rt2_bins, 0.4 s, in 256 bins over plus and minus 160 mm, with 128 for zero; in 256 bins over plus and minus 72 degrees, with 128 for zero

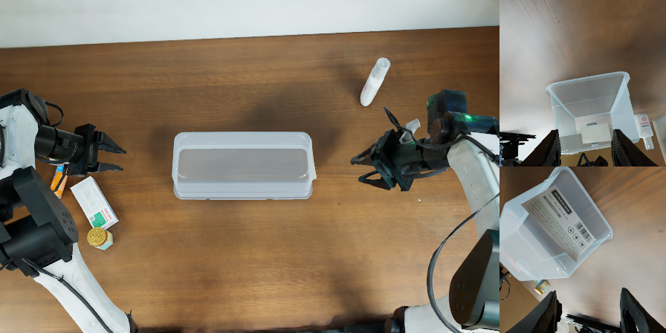R 323 -198 141, 14 63 -76, -62 -55 -56, 38. L 387 299 95, 2 -67 -74, 98 -13 14, 31. Camera 42 34 909, 36 -2 -93, -5 -100 0

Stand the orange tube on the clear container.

0 121 103 131 114 114 140 121 128 154 131 141 116 105 146
